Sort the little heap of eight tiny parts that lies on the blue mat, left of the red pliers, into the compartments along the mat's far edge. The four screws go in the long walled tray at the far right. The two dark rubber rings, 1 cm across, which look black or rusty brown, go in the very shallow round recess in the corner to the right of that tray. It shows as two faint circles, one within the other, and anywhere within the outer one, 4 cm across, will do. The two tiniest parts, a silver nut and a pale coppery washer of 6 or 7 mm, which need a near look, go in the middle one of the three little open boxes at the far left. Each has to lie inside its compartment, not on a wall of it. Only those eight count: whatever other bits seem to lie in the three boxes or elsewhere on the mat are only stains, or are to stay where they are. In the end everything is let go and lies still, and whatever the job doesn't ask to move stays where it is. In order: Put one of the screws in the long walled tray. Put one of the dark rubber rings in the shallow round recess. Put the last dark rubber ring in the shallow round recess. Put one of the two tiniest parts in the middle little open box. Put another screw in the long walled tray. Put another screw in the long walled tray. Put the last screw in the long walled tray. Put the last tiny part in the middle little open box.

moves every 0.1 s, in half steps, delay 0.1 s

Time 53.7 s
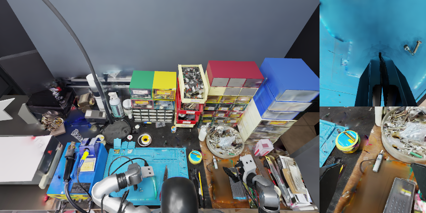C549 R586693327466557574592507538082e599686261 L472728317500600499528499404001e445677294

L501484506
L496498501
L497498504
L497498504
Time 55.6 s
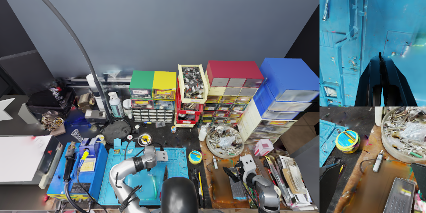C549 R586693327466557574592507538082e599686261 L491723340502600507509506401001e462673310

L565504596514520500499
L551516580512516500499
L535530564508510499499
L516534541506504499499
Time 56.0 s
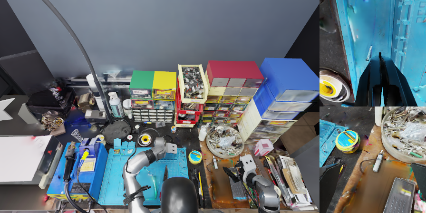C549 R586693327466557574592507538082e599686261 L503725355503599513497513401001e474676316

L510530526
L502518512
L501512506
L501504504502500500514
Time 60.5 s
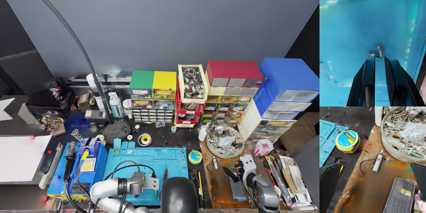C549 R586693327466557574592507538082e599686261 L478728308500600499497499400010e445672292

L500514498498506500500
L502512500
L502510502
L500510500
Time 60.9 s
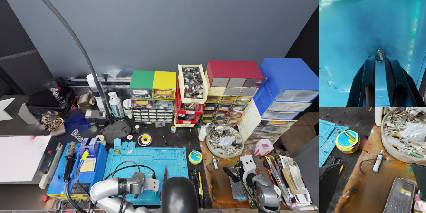C549 R586693327466557574592507538082e599686261 L478730308500600499494499400010e445672292

L502510500
L502510500
L502508500
L502506498
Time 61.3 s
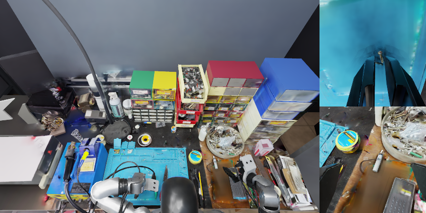C549 R586693327466557574592507538082e599686261 L478732308500600499494499400010e445673292

L502506500e506490503
L500504498e506488503
L501506496
L501508494
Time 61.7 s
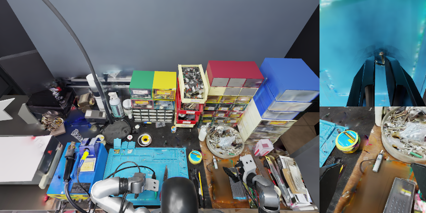C549 R586693327466557574592507538082e599686261 L478732308500600500493500400010e446672292

L500500500500500500500
hold
L500498498
hold
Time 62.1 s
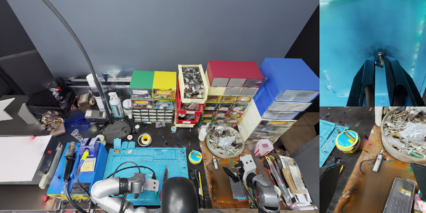C549 R586693327466557574592507538082e599686261 L478732308500600499494499400010e446672292

hold
L500500498
L500500498500500500489
L500500498500500500489
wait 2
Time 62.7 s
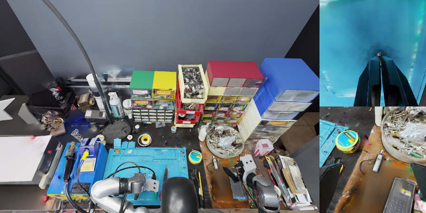C549 R586693327466557574592507538082e599686261 L478732308500600499493499400002e446671292

hold
L500492502
L500482502
L505466509
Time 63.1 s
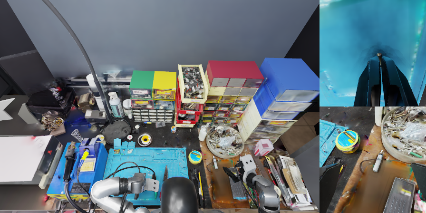C549 R586693327466557574592507538082e599686261 L478731308500600500493500400002e446671292

L509454520
L508466517
L504484511
L501498504
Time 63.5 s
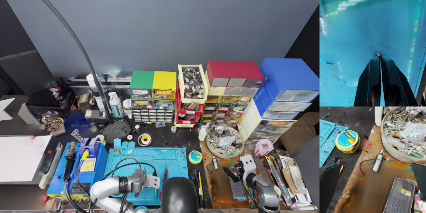C549 R586693327466557574592507538082e599686261 L479725310500600500493500400002e447668292

L501500504
hold
hold
L513490520500510500498
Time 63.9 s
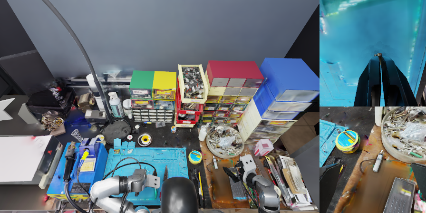C549 R586693327466557574592507538082e599686261 L479725310500600500493500400002e447668293

L524482540502520500498
L544480575508534499498
L557482597512542498498
L564488613514548498498
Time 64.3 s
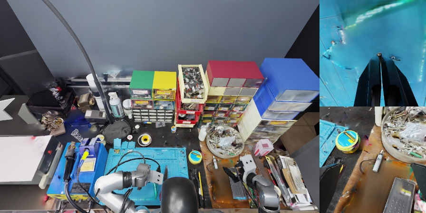C549 R586693327466557574592507538082e599686261 L484723317500600500480500402002e451667297

L564492616514550500498
L564496616514550502498
L564494616516550502498
L564496616516548500498
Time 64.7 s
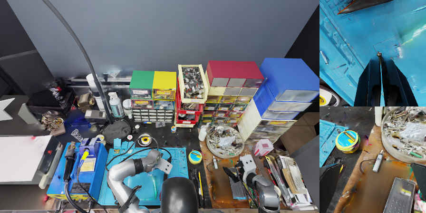C549 R586693327466557574592507538082e599686261 L497723336501600506451505413002e462668308

L562498618516548500498
L550510600514538500498
L538518584512526500498
L522522556508512499498
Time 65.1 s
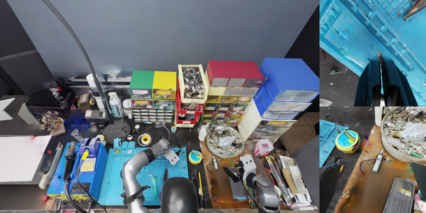C549 R586693327466557574592507538082e599686261 L508727353502599511430509429002e474673315

L513520536506506499499
L501510518
L501506510
L501498506504500499514
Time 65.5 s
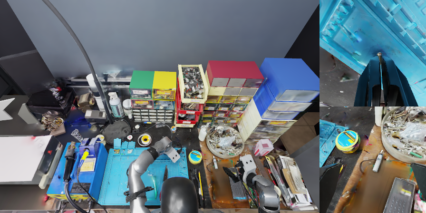C549 R586693327466557574592507538082e599686261 L510731359502599513427510432002e480678317

L501496506504500499510
L499494504502500498507
L498494502
L500494502
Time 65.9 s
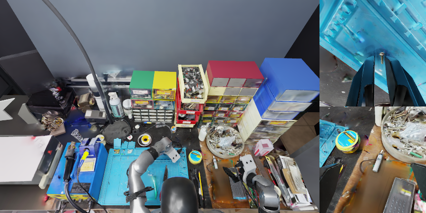C549 R586693327466557574592507538082e599686261 L511732359503599514427512433011e480678317

L498494502
L500494502
L500494502
L502494502
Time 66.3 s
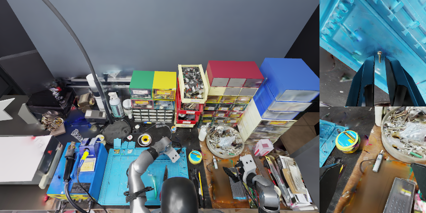C549 R586693327466557574592507538082e599686261 L510732359503599514427511432011e479678317

L502496502
L502496502
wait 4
L495478493500502502500
L490456484500504502500
L474452458497526506500
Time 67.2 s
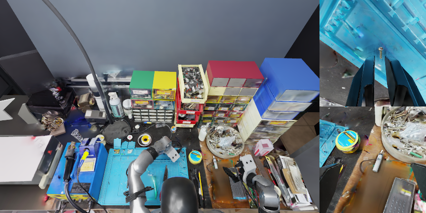C549 R586693327466557574592507538082e599686261 L509729359502599515426512433011e478676317

L463462432493546507500
L454482414491560509500
L453496408490566513500
L451506408490568513500
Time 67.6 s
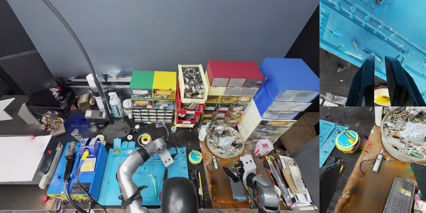C549 R586693327466557574592507538082e599686261 L502722350502599512413508451011e467670312

L451506408492568511500
L451506408491568509500
L451506408491568509500
L451506408491570509500
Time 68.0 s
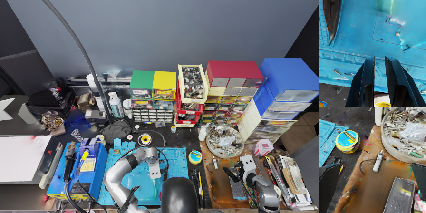C549 R586693327466557574592507538082e599686261 L492721335501600508401502486011e456669304

L449506408491568509500
L447510407489568506500
L447512409489568506500
L455522421489556504500
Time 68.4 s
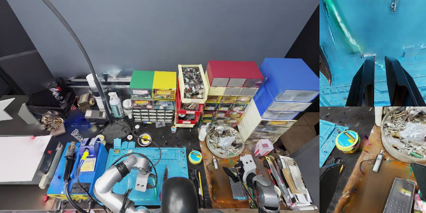C549 R586693327466557574592507538082e599686261 L483721321500600504403499524011e448669295

L463530432491544505500
L477536452493524503500
L486536470496512501500
L494526483496506501500
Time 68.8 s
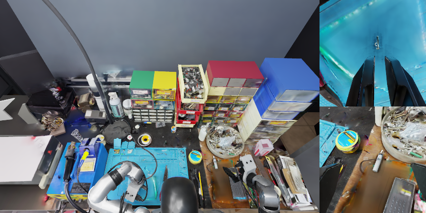C549 R586693327466557574592507538082e599686261 L477725311499600501410498544011e444672288

L497514492
L501506492
L501506492
L501506492
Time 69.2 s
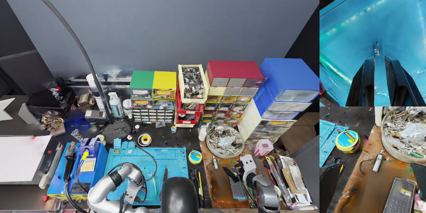C549 R586693327466557574592507538082e599686261 L477727310498600502411498546011e444672288

L501506492
L501504492
L501502494
L501502496
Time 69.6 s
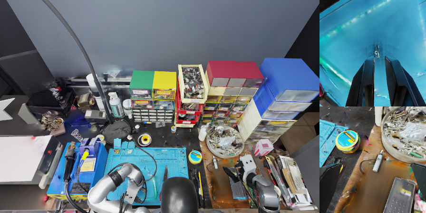C549 R586693327466557574592507538082e599686261 L477727310498600500411498546011e444673288

hold
hold
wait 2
L500504500
L500510498
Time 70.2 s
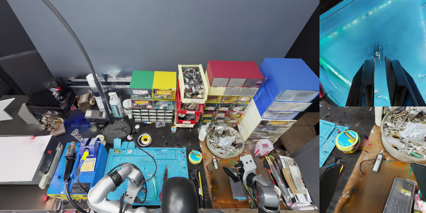C549 R586693327466557574592507538082e599686261 L477728309499600499411499546011e443673288

L499512496
L498510498
L500510500
L500512502
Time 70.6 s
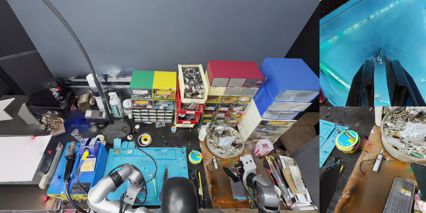C549 R586693327466557574592507538082e599686261 L477729308498600499411499546011e443673288

L500512502
L500510502
L500508502
L500508502
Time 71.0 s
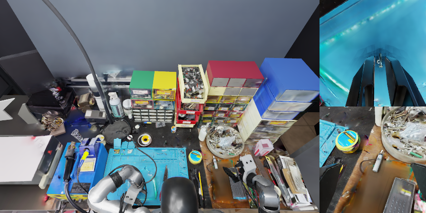C549 R586693327466557574592507538082e599686261 L477731308499600499411499546011e443674288

L500508502
L500506502
L500504502
L500500500
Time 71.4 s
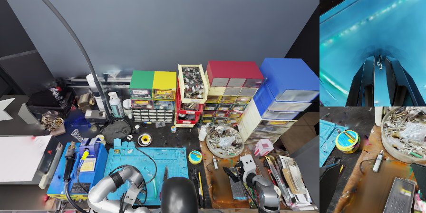C549 R586693327466557574592507538082e599686261 L477732309499600499411499546011e443674288

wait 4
L500502500
L500502500500500500488
L500502500500500500488
hold
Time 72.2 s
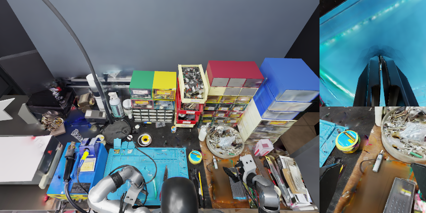C549 R586693327466557574592507538082e599686261 L477732308500600499411500546002e443674288

hold
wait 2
L498492500
L498482500
L505464509
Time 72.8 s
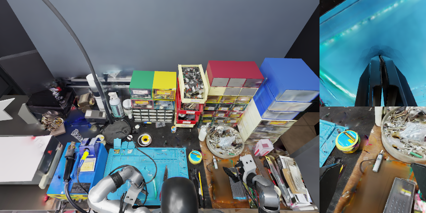C549 R586693327466557574592507538082e599686261 L477732309498600500411499546001e443674289

L514452516
L510464512
L508482503
L502494498
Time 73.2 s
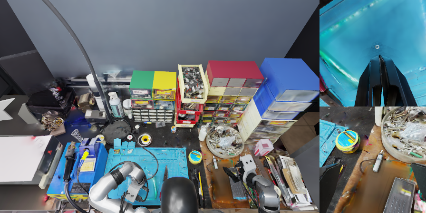C549 R586693327466557574592507538082e599686261 L478726311498600500411498546001e444672290

L502496500
L502496500
L504496501
L504496503
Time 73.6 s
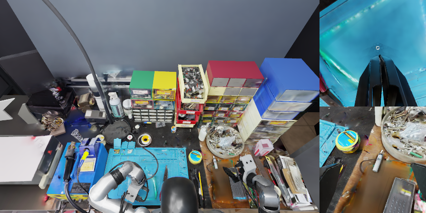C549 R586693327466557574592507538082e599686261 L478726310498600499411499546001e444672290

hold
hold
hold
hold
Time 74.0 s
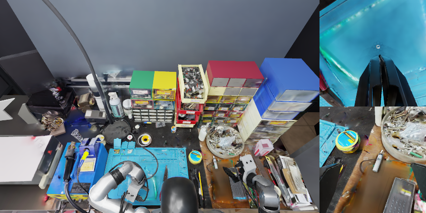C549 R586693327466557574592507538082e599686261 L478726311499600499411499546001e445672290

L515490518504490499499
L531482537507478497499
L557480569511460496499
L572484589511448494499
L580490605513440492499
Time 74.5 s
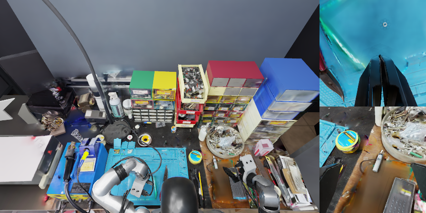C549 R586693327466557574592507538082e599686261 L485723318500600504406499535001e448670295

L581494609516438490499
L580496613516436488499
L580496613516438486499
L580498615516436484499
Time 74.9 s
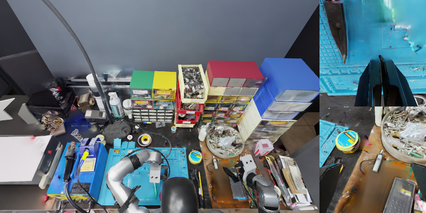C549 R586693327466557574592507538082e599686261 L500723336501599511400500503001e461669308

L580498615517438482499
L566512599514450484499e575536537
L550522586512462488499e565542528
L526526558509478493499
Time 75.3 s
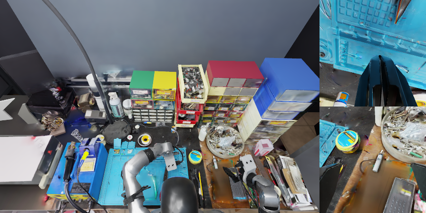C549 R586693327466557574592507538082e599686261 L513726352504598518404509473001e474673315

L512524540508488497499
L499516522506494499499
L500512512
L497502510504498501514
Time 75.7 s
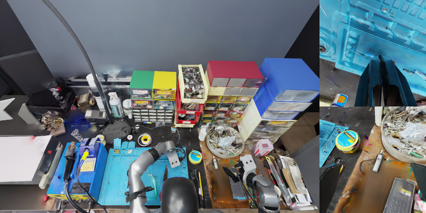C549 R586693327466557574592507538082e599686261 L516731357505598520406512467001e480679317

L497500508504500501512
L499496508504500501509
L499498506
L497496506
